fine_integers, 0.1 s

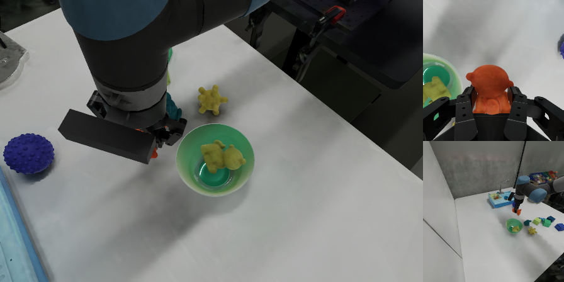R 665 57 158, 7 -18 -98, 55 -81 19, 44. Camera 713 280 533, -31 -33 -89, -75 66 1
66534,5723,15812,28214,8659,235,4360

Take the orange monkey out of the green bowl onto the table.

69798,611,11887,27467,10856,-3760,381
